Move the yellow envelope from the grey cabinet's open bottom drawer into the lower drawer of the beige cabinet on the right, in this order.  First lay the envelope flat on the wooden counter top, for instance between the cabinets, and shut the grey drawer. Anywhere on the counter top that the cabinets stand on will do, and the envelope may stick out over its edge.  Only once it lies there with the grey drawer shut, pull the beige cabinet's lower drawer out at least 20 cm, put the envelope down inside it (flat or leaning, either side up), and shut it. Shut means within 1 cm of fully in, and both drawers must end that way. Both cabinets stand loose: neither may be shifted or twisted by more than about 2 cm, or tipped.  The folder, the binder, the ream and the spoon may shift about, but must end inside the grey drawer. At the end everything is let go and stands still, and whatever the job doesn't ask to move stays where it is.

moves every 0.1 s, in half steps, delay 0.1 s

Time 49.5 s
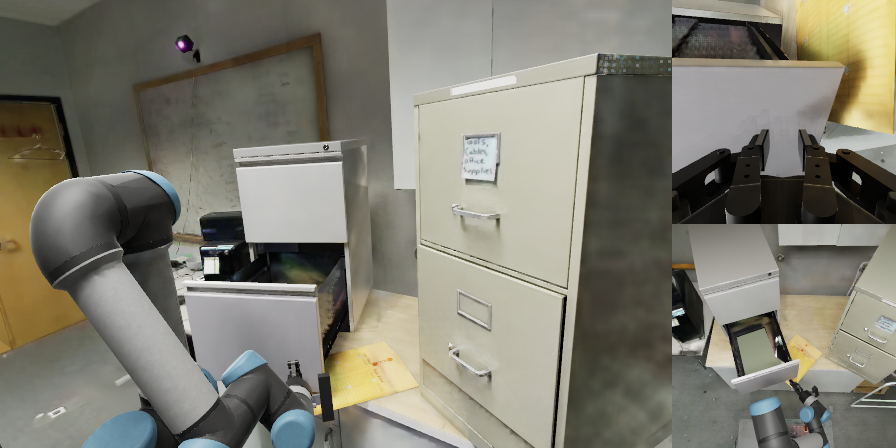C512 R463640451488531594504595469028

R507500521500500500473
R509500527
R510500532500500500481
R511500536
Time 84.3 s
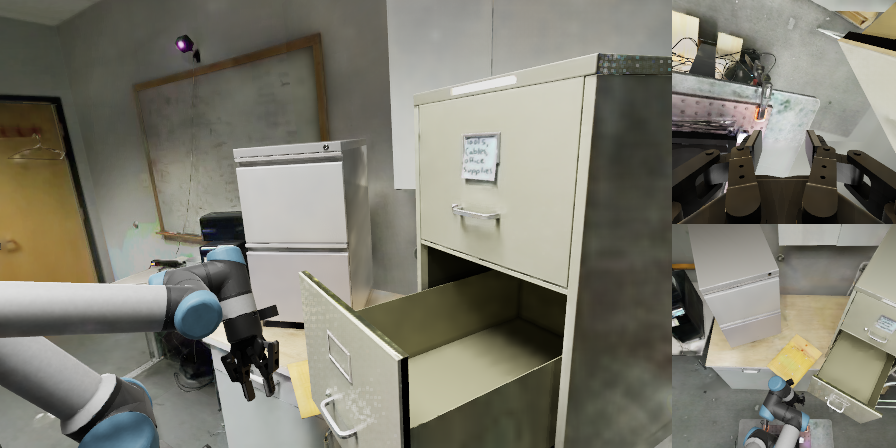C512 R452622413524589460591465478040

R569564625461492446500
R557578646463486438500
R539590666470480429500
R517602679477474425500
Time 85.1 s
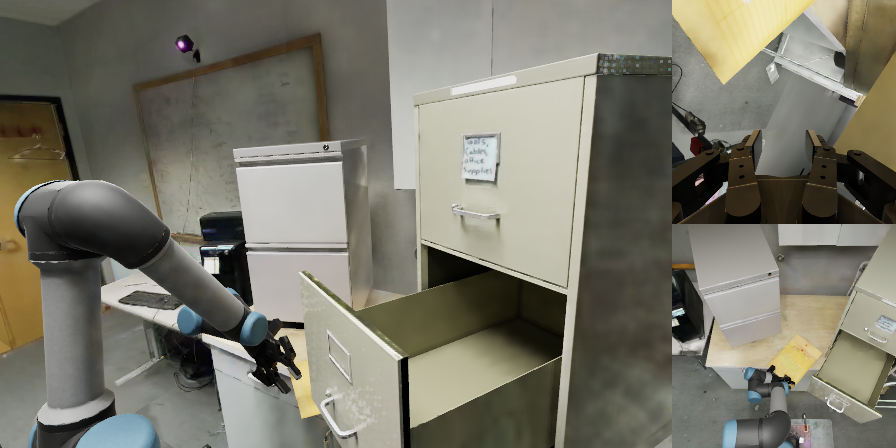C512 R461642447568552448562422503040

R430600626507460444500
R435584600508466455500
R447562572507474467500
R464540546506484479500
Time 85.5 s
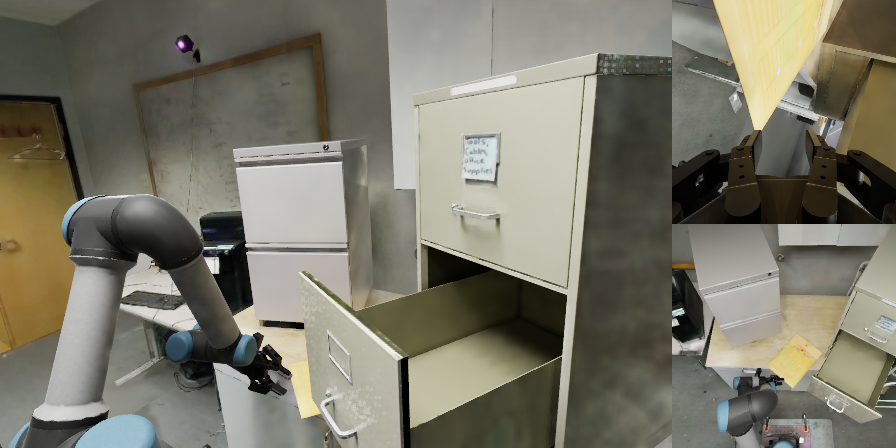C512 R453654463586534461540409509040

R480524528503490488500
R489512516502496494500
R495506509
R498502506
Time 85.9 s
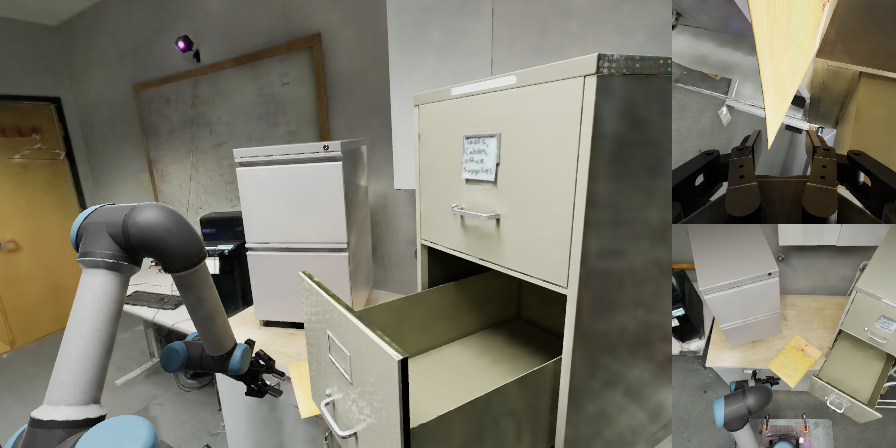C512 R450658466590528467533406510040

R501502504
hold
hold
hold
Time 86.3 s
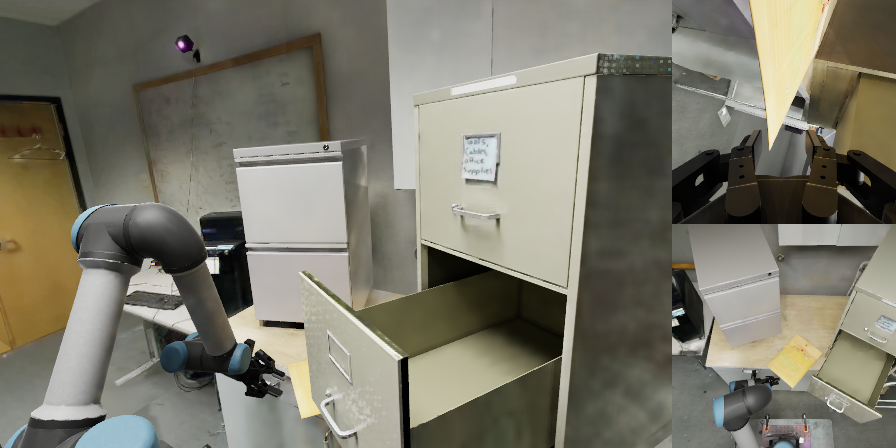C512 R450658467590528467533406510040

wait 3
R510504494
R517510490
R526516488
R531520486
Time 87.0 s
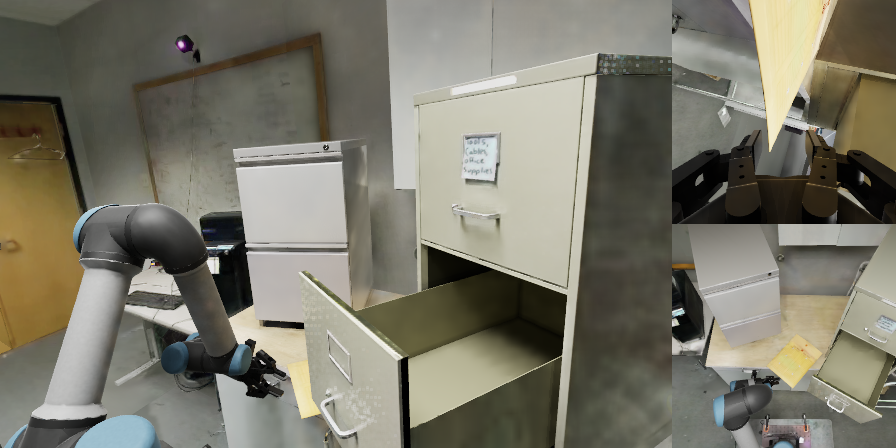C512 R450659467590528467533406510040

R534520482
R536520483
R527516485
R527514485
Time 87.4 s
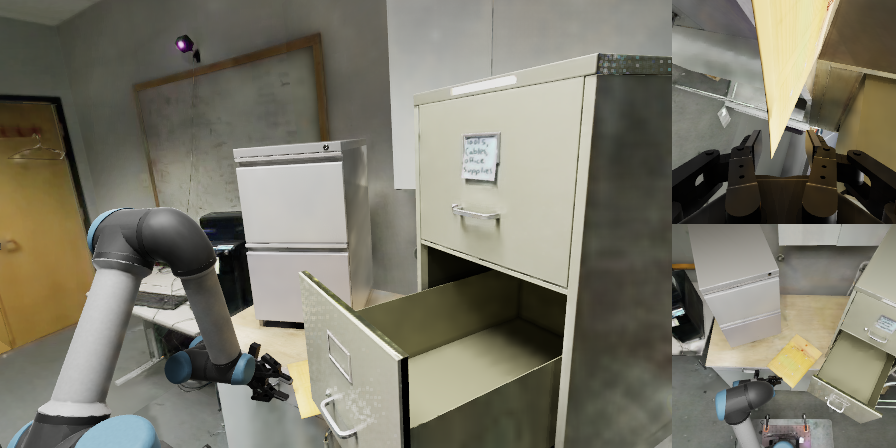C512 R454661466590528467533406510040

R527514487
R522512487
R522510487
R522510487
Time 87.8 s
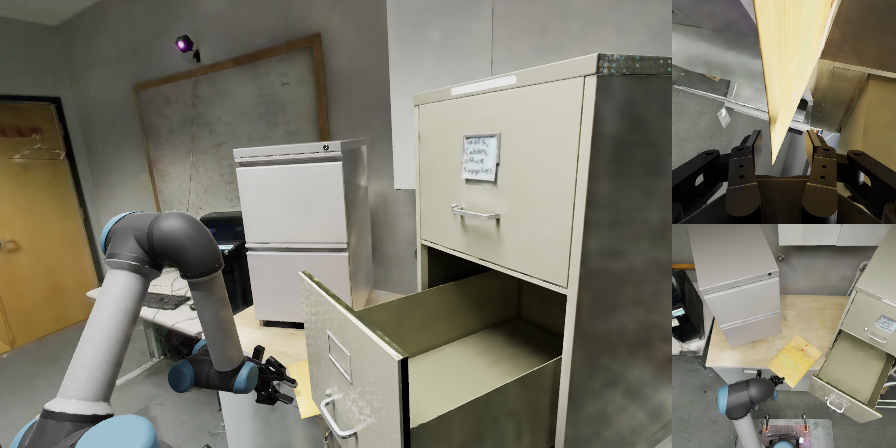C512 R457663464590528467533406510040

R522510489
R522508489
R520508489
R520506489
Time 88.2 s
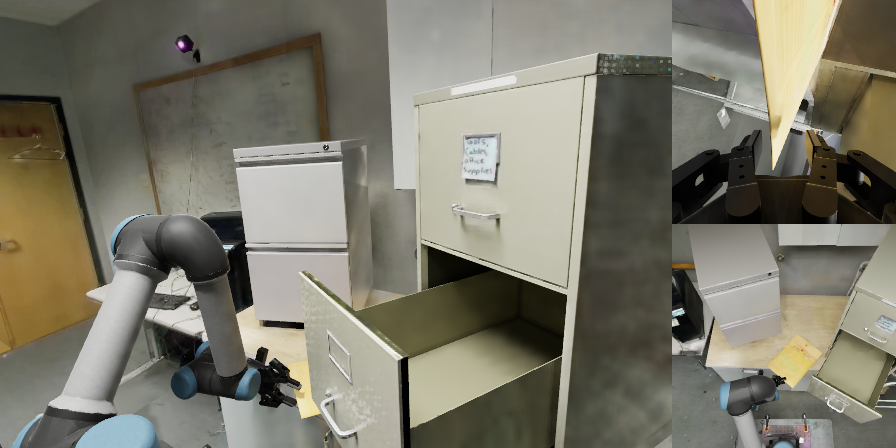C512 R460664463590528467533406510040

R517506490
R515506490
R515504492
R513504491
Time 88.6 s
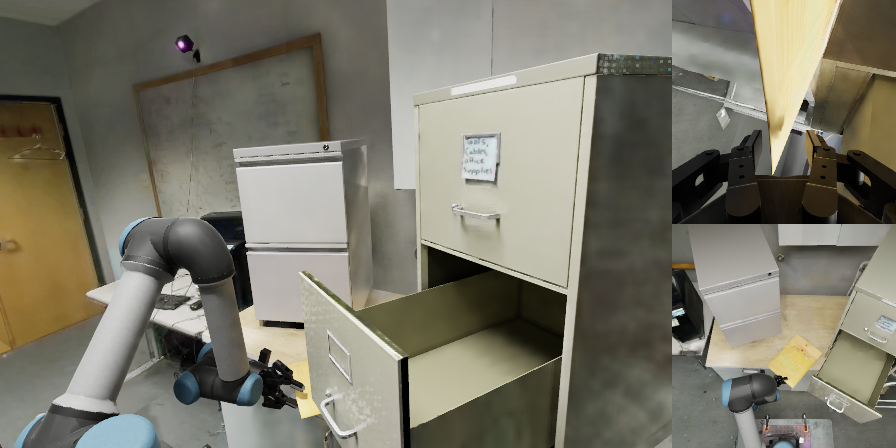C512 R462664463590528467533406510040

R512504493
R510504492
R510504494
R508502494
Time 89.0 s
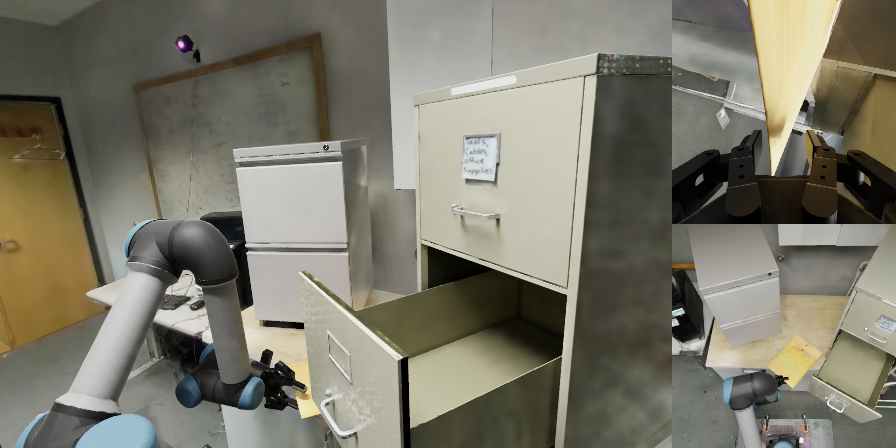C512 R464665462590528467533406510040

R508502494
R508502494
R508502494
R508502494
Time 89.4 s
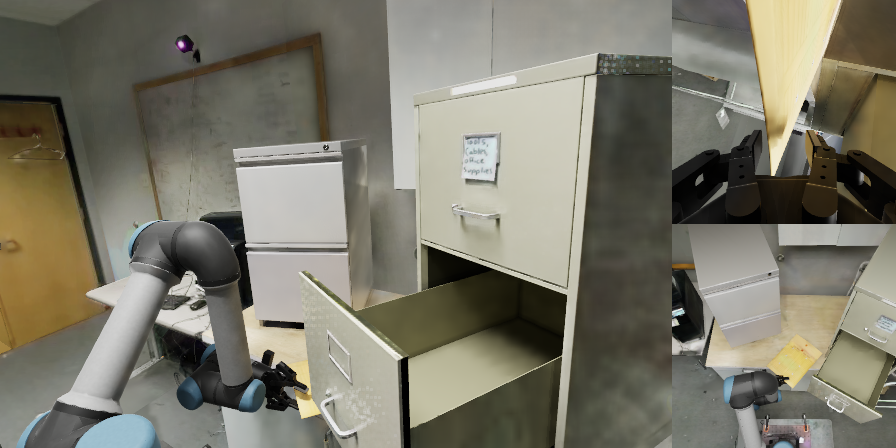C512 R465665462590528467533406510040

R507502496
R507502496
R507502496
R507502496
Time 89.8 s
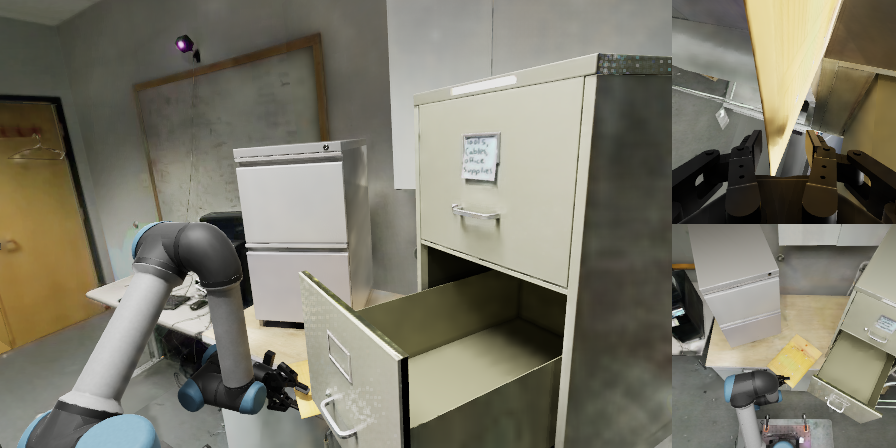C512 R465665461590528467533406510040

R507504496
R507502496
R505502497
hold
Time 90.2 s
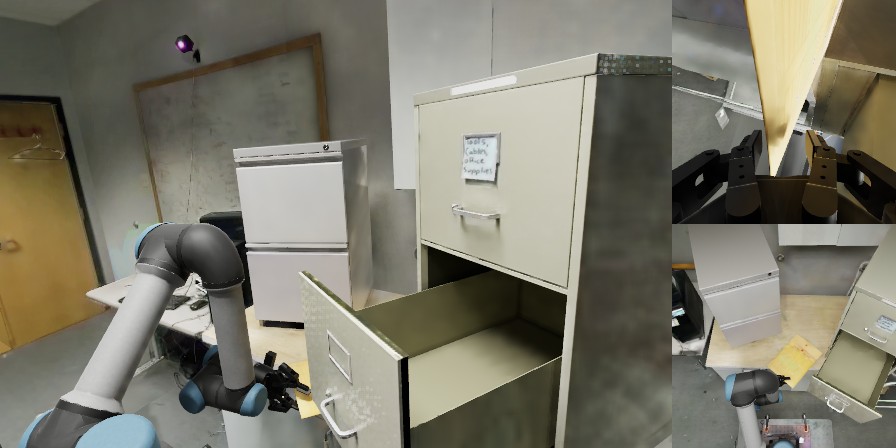C512 R466666461590528467533406510040

hold
hold
hold
R500500500500500500460
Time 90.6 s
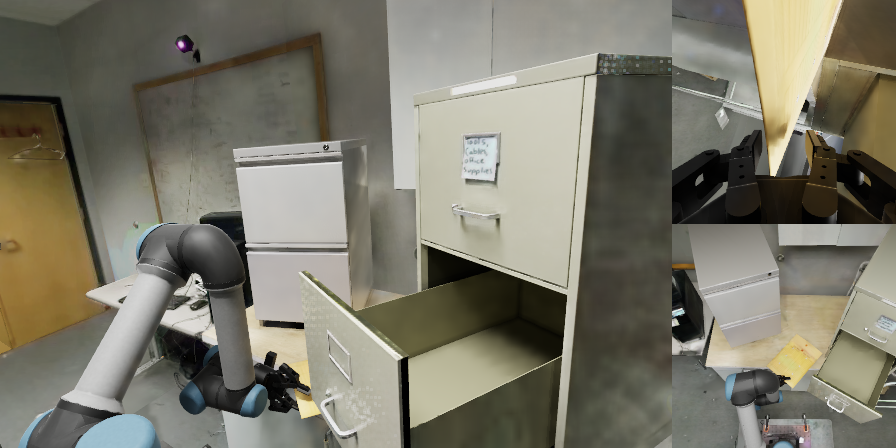C512 R467666461590528467533406510040

R500500500500500500460
R500500500500498500460
hold
R500500500500500500468
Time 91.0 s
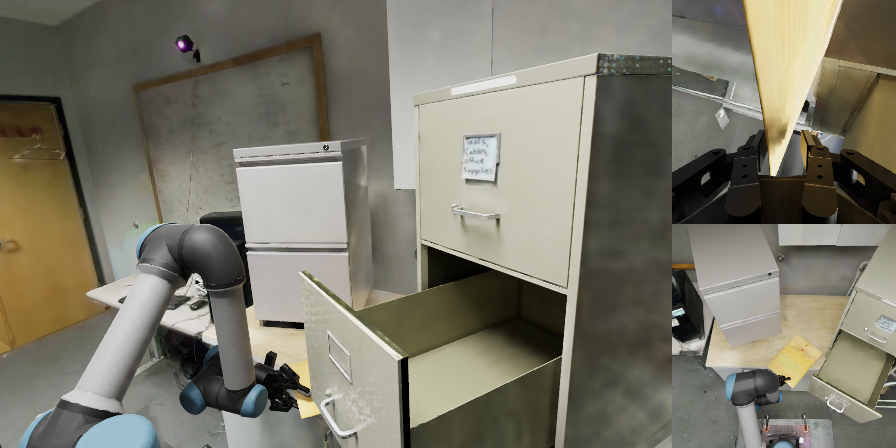C512 R467666461590528467533406510025

R500500500500500500483
R499502498500500500483
R498502499500500500483
hold
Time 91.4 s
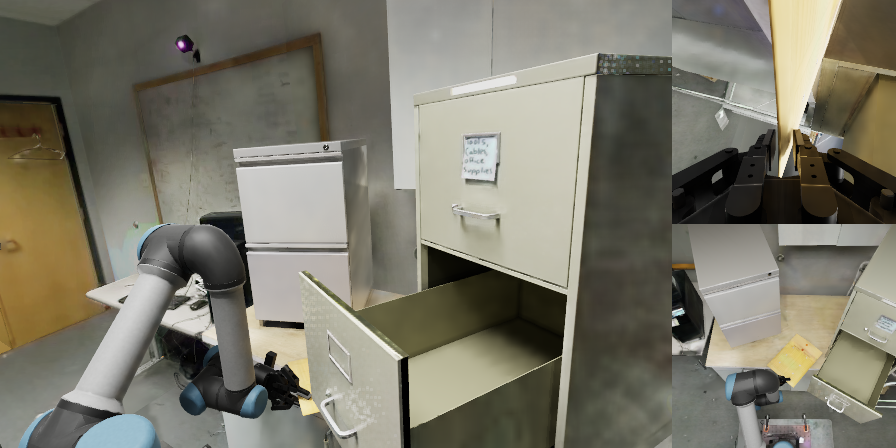C512 R467666461590528467533406510017

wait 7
R501494502
R505478512
R512452526499498504490
R520418541
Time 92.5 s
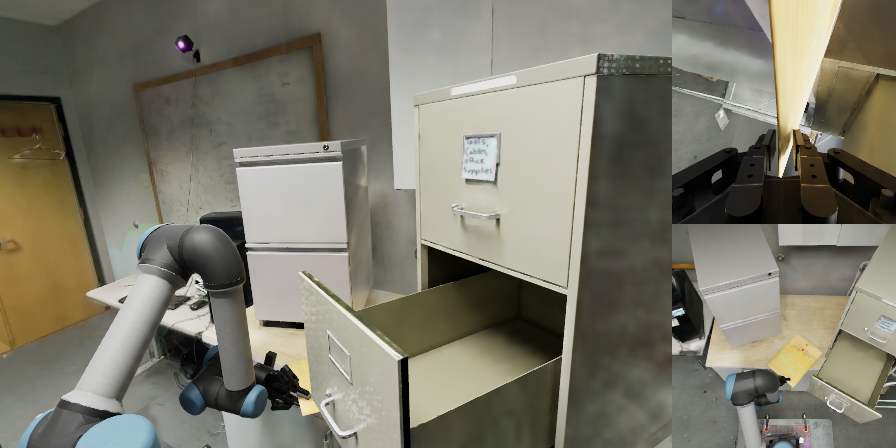C512 R467665461590528467533406510017

R526380555498496506490
R532342563498496506485
R534302563498496508486
R532266557498494508487
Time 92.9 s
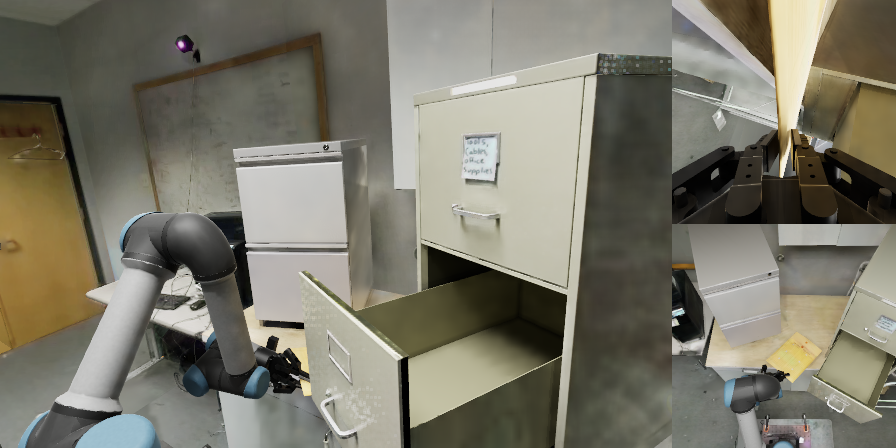C512 R469653467590530468535407512013

R528232543498494508488
R520284526498496506489
R512266508498494506492
R502248486498494506493
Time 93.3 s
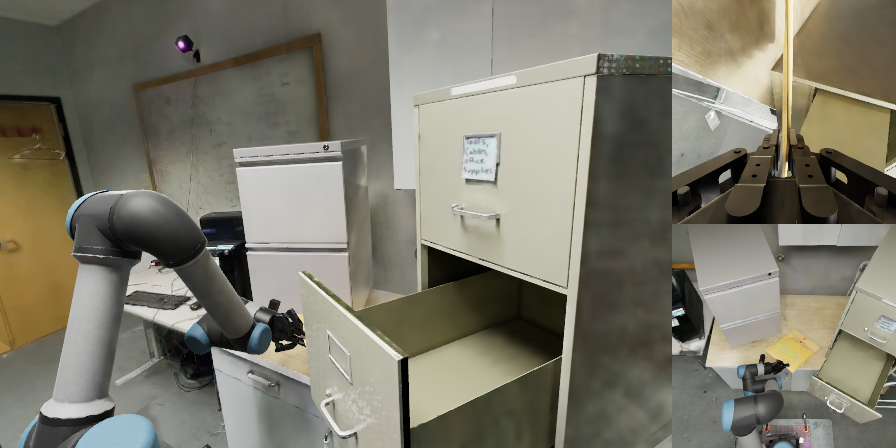C512 R472626473590532470538409515008

R500296484501496504493
R492270462500494506493
R482254439500494506493
R482300443499494504493
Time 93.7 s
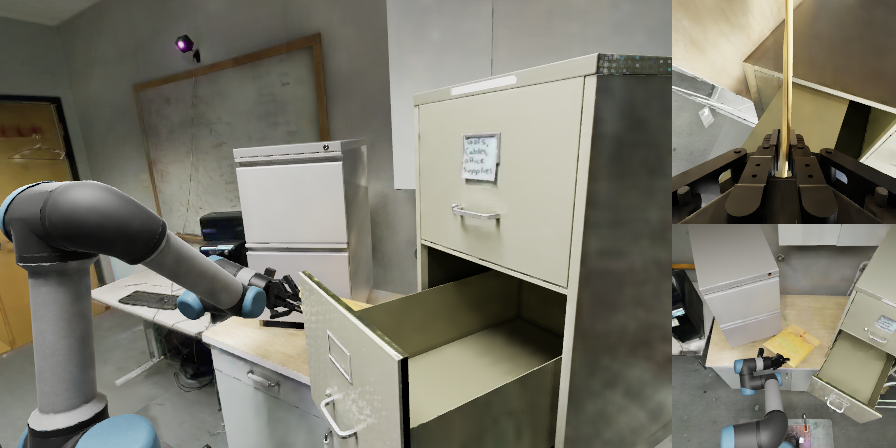C512 R472601471589535472540410517008

R472284420499494504493
R462282398499494504493
R451274377499494504493
R460322396
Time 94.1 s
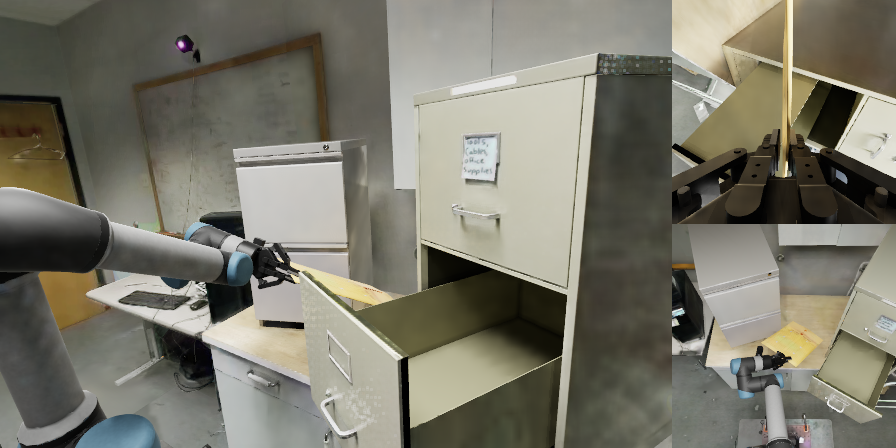C512 R468576463589537474542411519008

R455332386501494502493
R451348383501494502493
R449360382
R454380390499496502493
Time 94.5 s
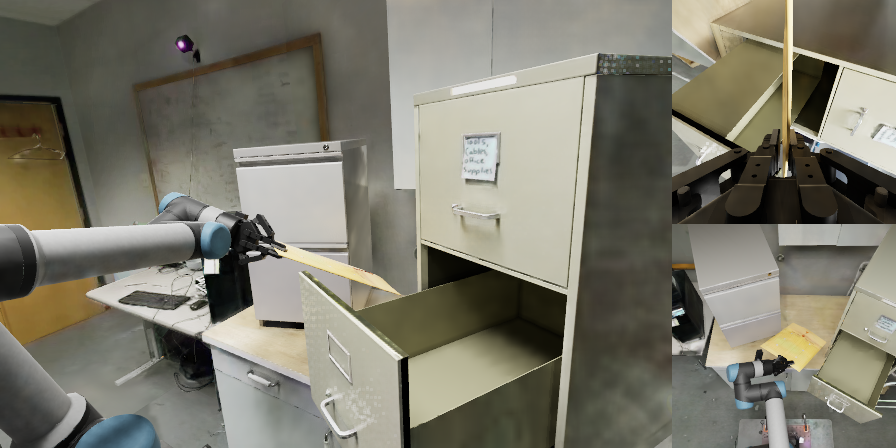C512 R463555449589538476543412521008

R462408411
R475438439
R485460463
R494474478
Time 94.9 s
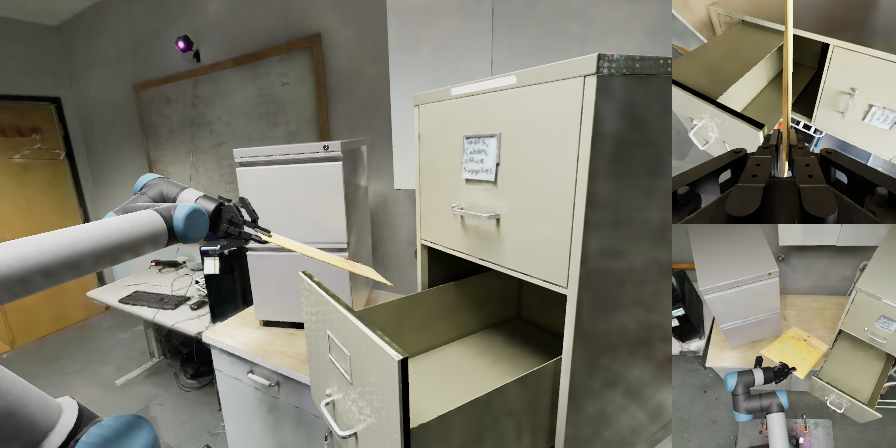C512 R458545439589539477544413523008

R497482487
R500486492
R502488494
R501490496
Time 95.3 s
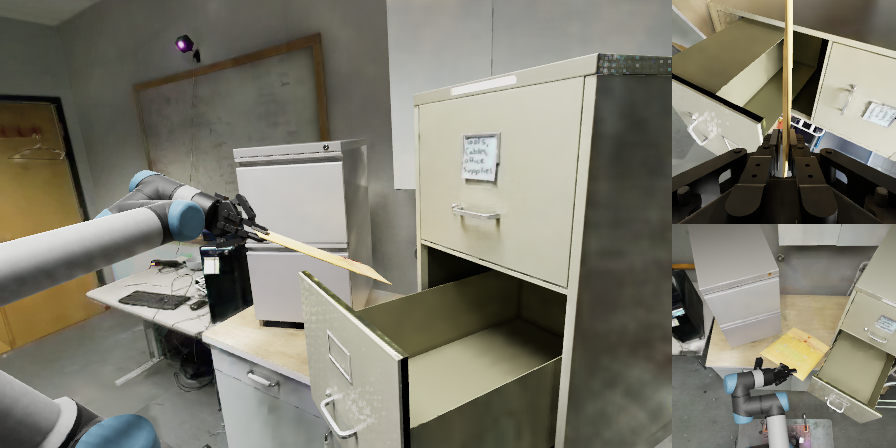C512 R457543437589539477544413523008

R501492496
R501494498
hold
hold
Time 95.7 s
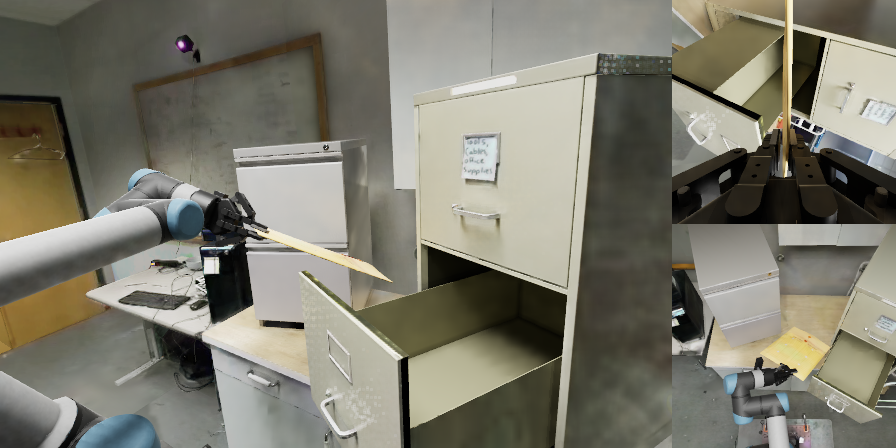C512 R457542437589539477544413522008

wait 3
R506496500
R523482498495506505493
R552460493489514511493
R581436485481526517493
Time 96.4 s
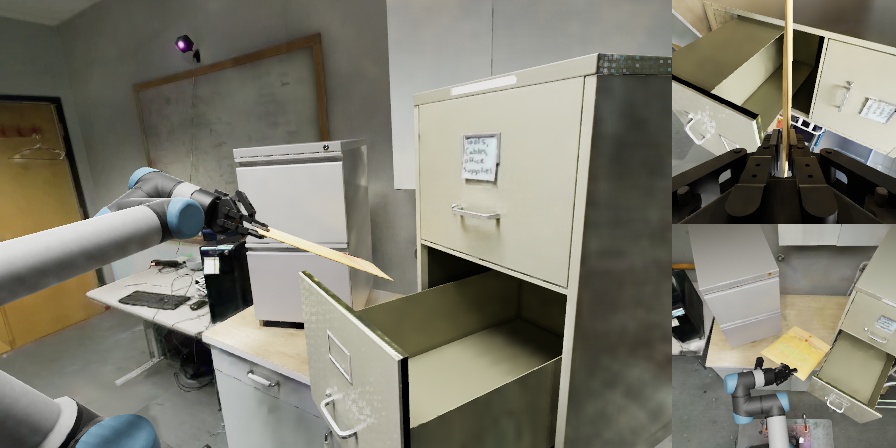C512 R458541436589539476544413522008

R610414470476534527493
R629398453473542532493
R641390431471548538493
R642390413472550542493
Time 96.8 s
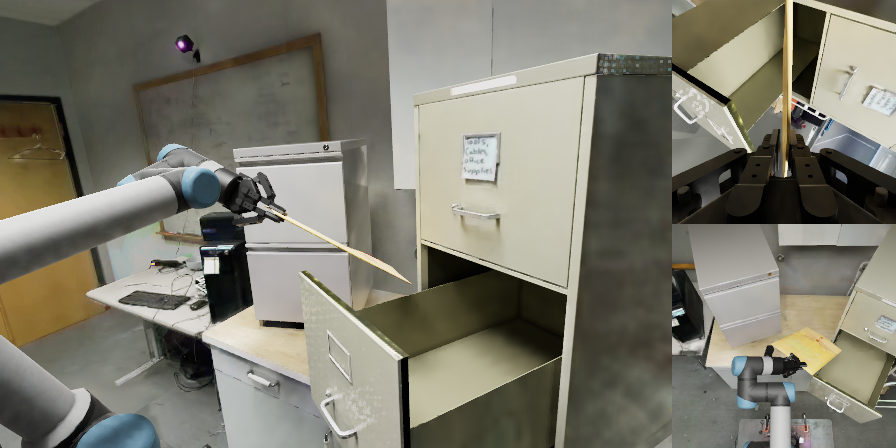C512 R470531434581544461554419523008

R632396397474550543493
R615410393478546542493
R592426399482540536493
R566448419488530530493
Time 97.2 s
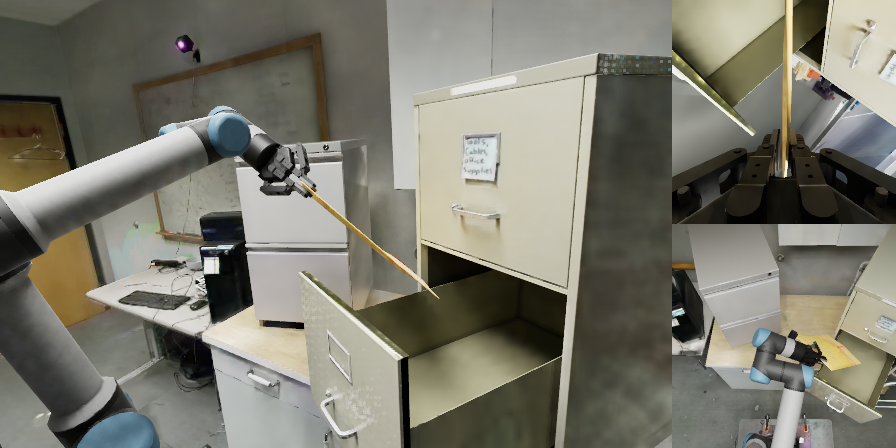C512 R486518423563550441571432518008

R542468445492520521493
R524482467494512513493
R511494484498506508493
R506498493
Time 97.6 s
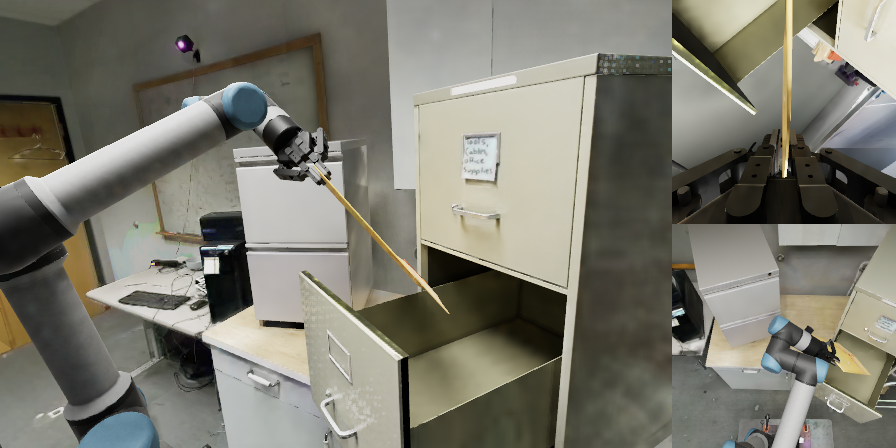C512 R493513415552553433579440513008

hold
hold
hold
hold
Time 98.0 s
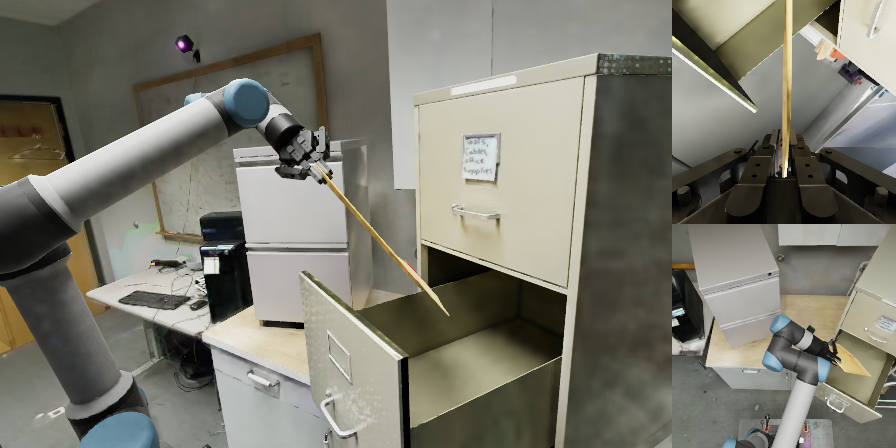C512 R493512414551554433580441513008

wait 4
R500504500501502498493
R505514504502506499493
R512530508505512497493
R522550512509518498493
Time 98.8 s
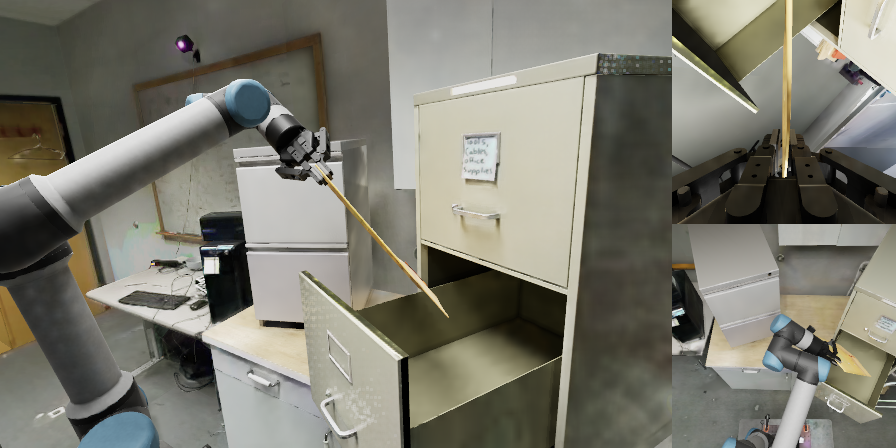C512 R493513414550554432580441512008

R529570516511526497493
R535590518514534495493
R538608521516542494493
R542622520517550490493
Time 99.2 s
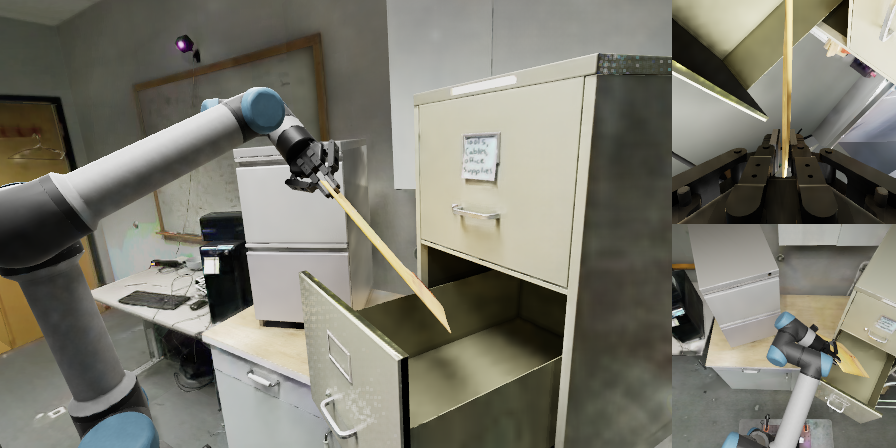C512 R497521416544557430580440502008

R540634519517558490493
R539644517514564487493
R536650514512568487493
R530652510508570486493
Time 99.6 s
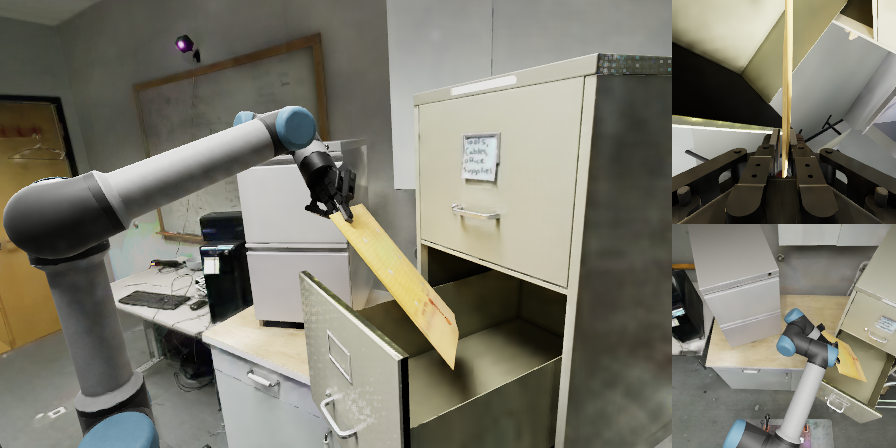C512 R502536419530560426575437480008

R525652507505572483493
R520648503500574484493
R513642499495574482493
R509634498493570481493
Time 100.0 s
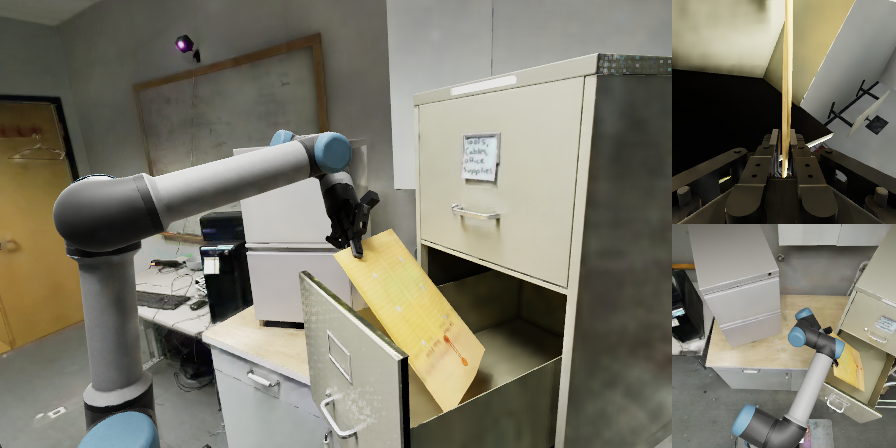C512 R505555420511561422562434457008

R503624497488566482493
R499612496486562484493
R497598495485554486493
R495582495485546486493
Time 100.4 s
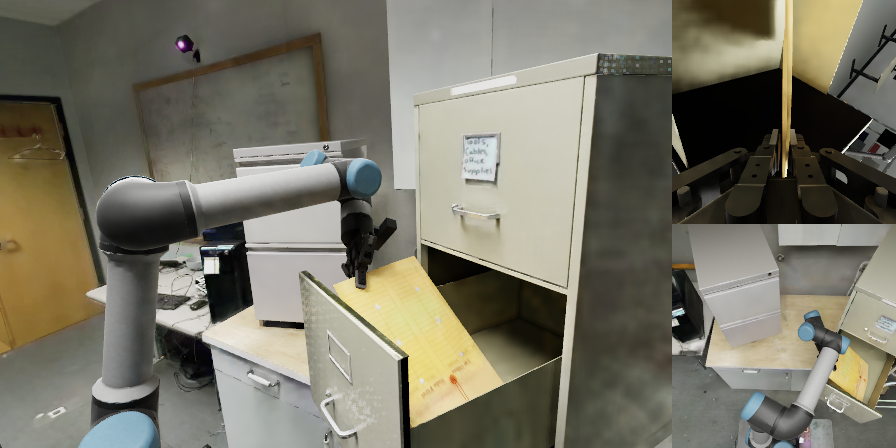C512 R505570419493558419543428445008

R495564495487538488493
R497546495490528491493
R499528498493518494493
R499516498497510497493
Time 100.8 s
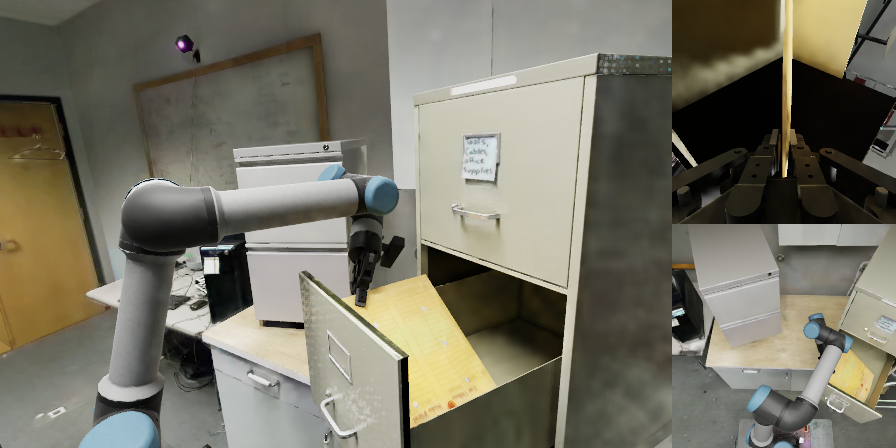C512 R505578419482554418530423443008

R500508500
R500504500
hold
hold
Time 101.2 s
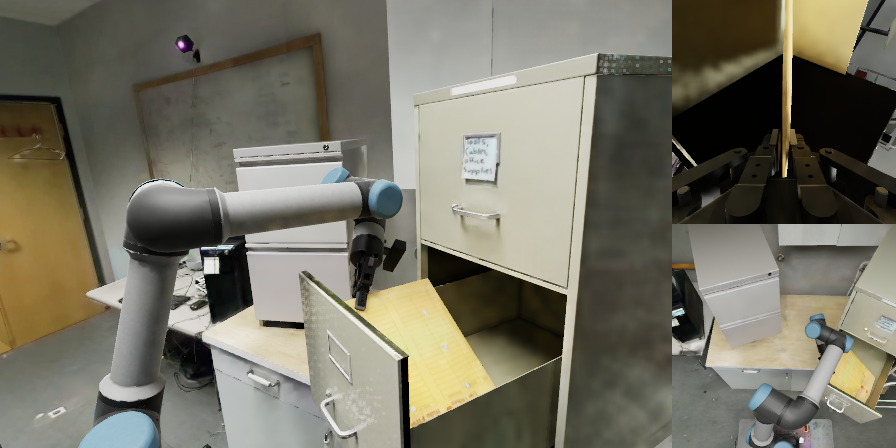C512 R505580419480553418527423443008

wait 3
R501504496
R504506495
R504510493
R504510493
R502510492
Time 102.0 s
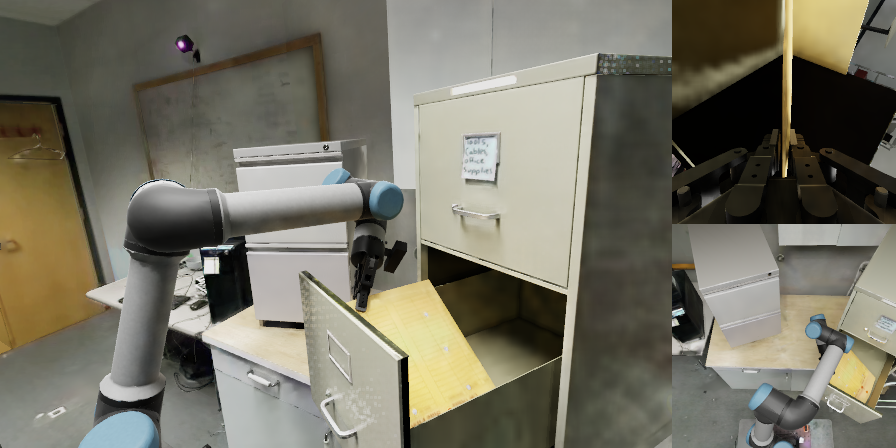C512 R505581418479553418527423443008

R502510492
R502510492
R502508492498500499493
R502508494
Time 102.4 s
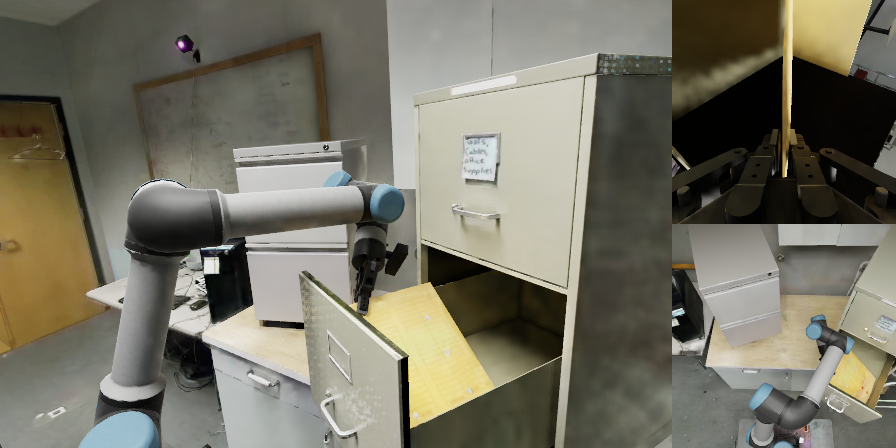C512 R506582417479553418527423443008

R502506494
R502506494
R502506494
R502508494
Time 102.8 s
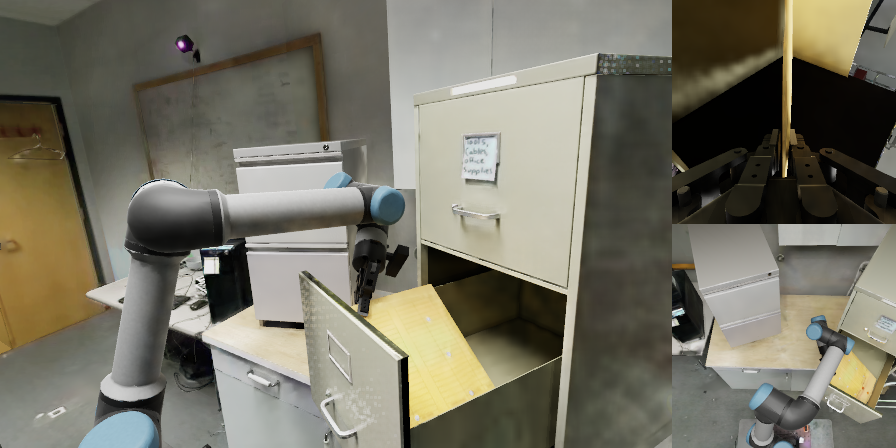C512 R506582417479553418527422443008

R502508494
R502508494
R502508494
R502508494
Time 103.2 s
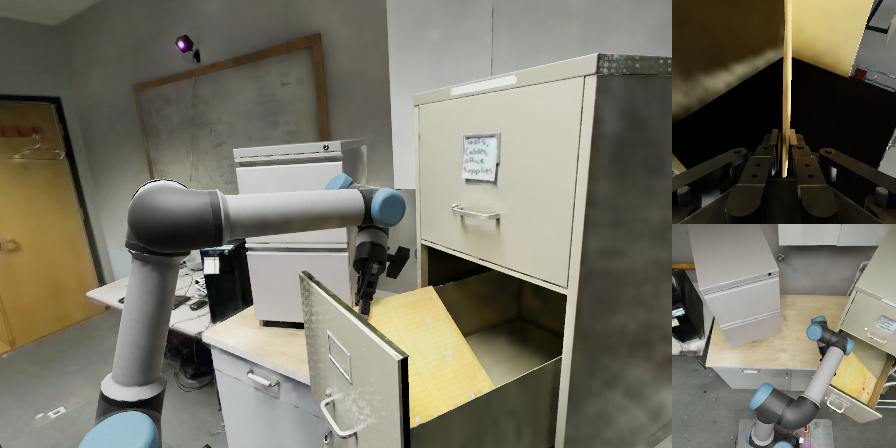C512 R506583416479553418527422443008

R501508496
R501506496
R499504496
R501504496
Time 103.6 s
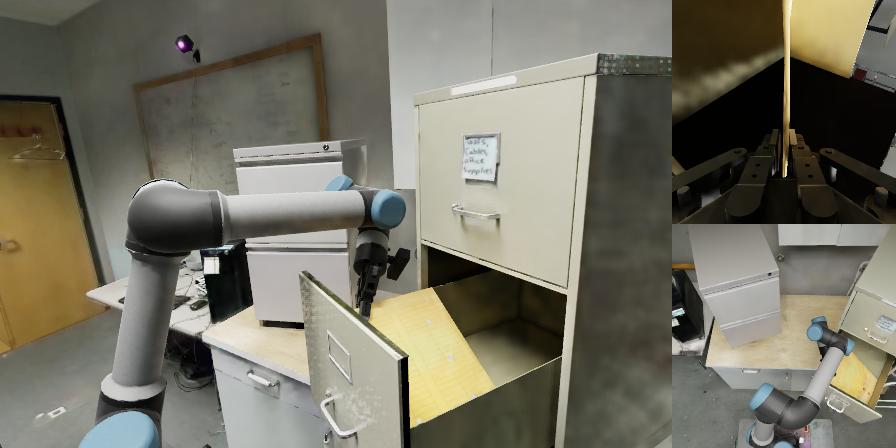C512 R506584416479553418527422443008

R501504496
R501504496
R501504496
R501504496
R501502496
R501502496
R501502496
R501502496
R501502496
R501502496
R501502496
R501502496498498499514
R501502496498498499512
R501502496500498500512
R501502496500500500512
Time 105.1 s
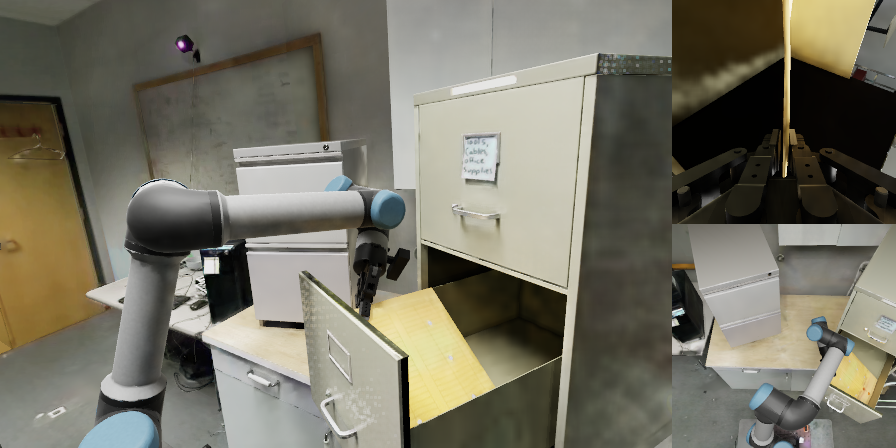C512 R506584416479553418527422443009

R501502498500500500510
hold
hold
hold
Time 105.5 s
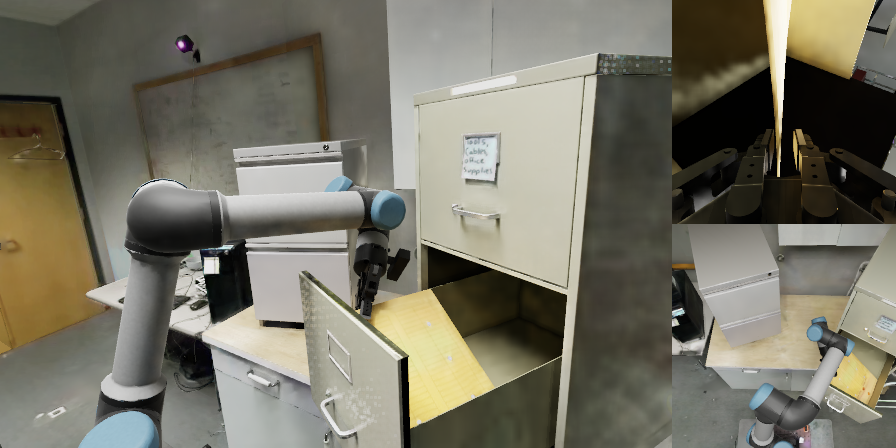C512 R506584416479553417527422444020

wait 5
R499496504505500504500
R496494507511500505500
R495494511514500508500
R494494515519500507500
R493496519519500507500
R492500521517500507500
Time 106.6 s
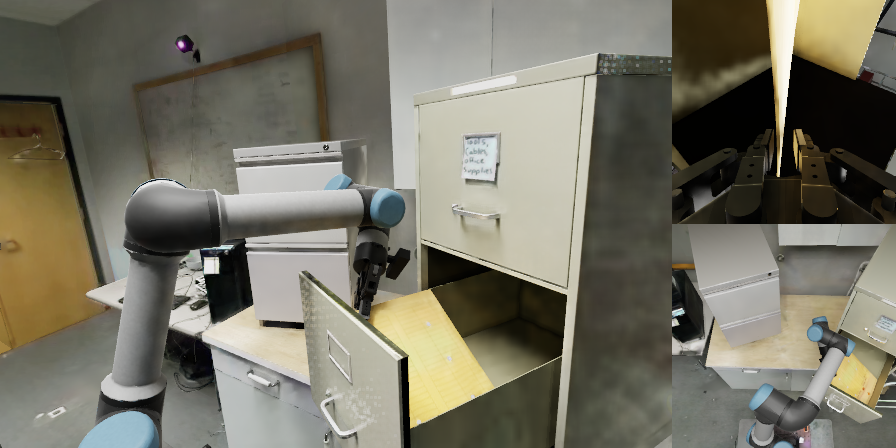C512 R506584417478556420529426440020

R492502523517500507500
R492504523515500506500
R490504522515500506500
R490504522515500506500
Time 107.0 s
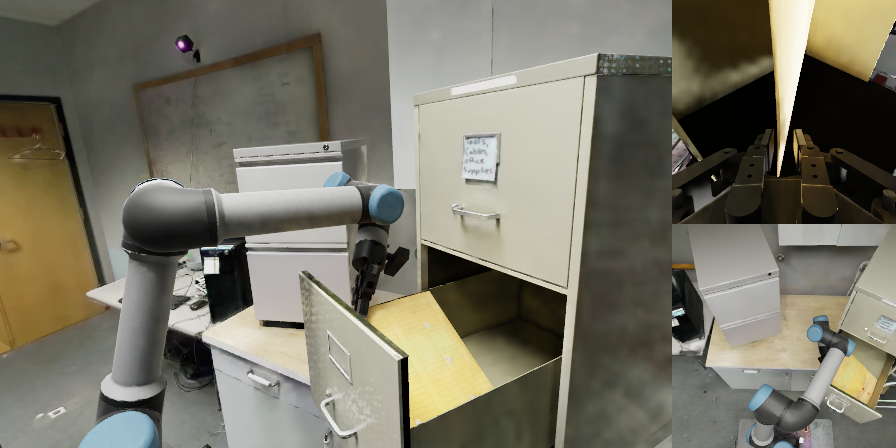C512 R504585419476560424531431435020

R490504522515500506500
R491506525515500506500
R491506525515500506500
R491506525515500506500
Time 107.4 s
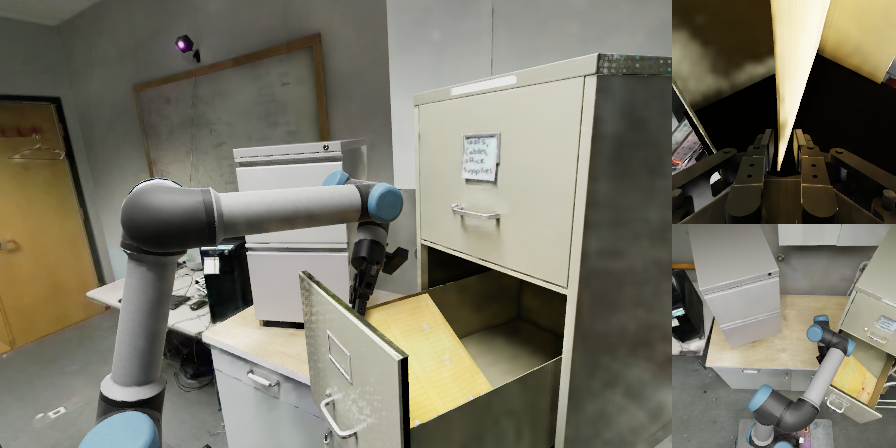C512 R503586421474564428533436431020

R491502525515500504500
R489498526513500504500
R489484524512500503500
R492472523510500503500
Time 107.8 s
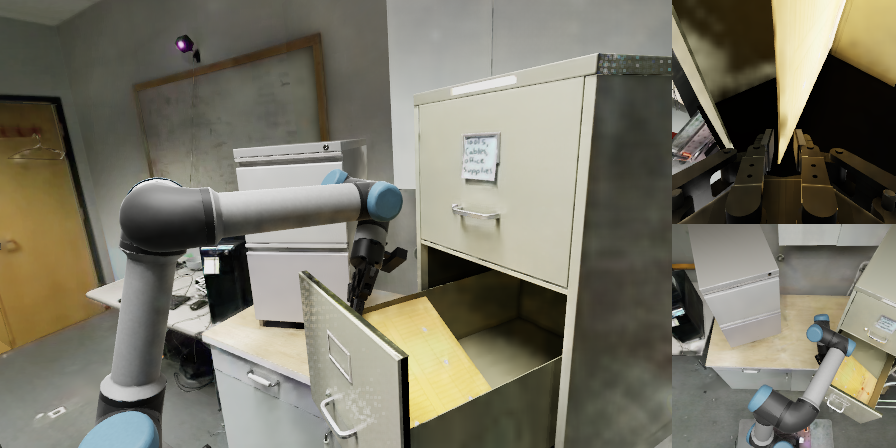C512 R502586424472567432535441427020

R492462521508500502500
R493456519
R493454517
R494452515504498501500
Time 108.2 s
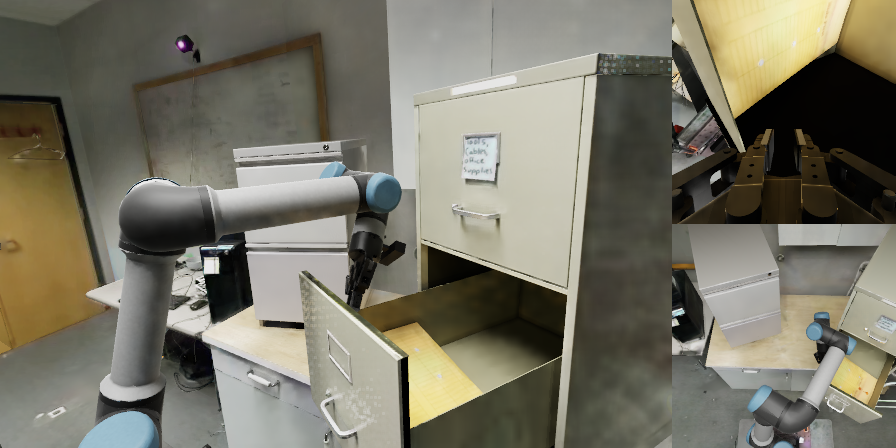C512 R501583426471569434535443425020

R495452511
R495452511503498503500
R495452509
R495450509505500504500
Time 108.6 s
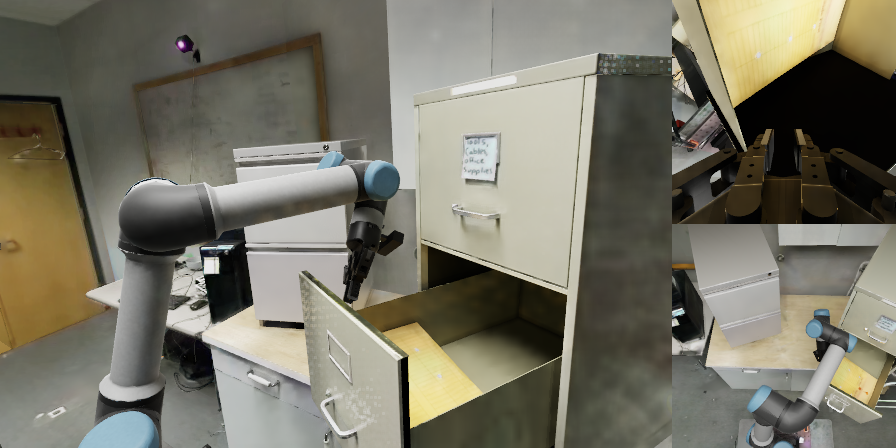C512 R501577427471570435536444425020

R497452510
R497452510
R498454508503500503500
R499454504505500504500
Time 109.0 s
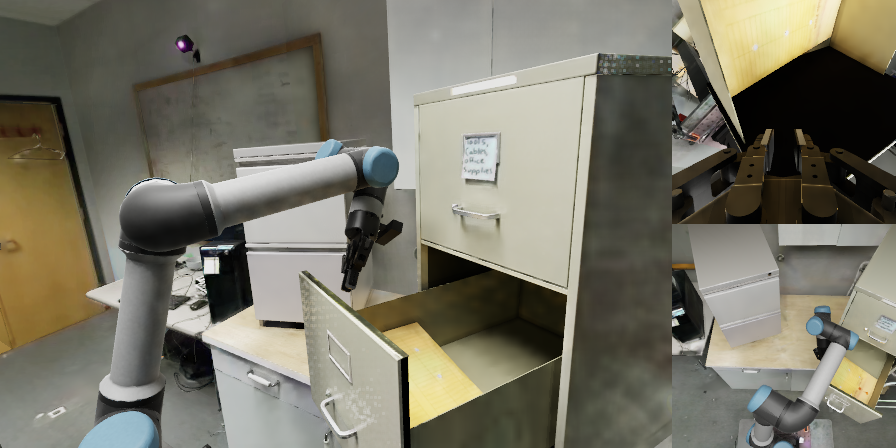C512 R500571428471571436536446424020

R501454502
R502454501505500504500
R502454499505500504500
R503454497505500504500
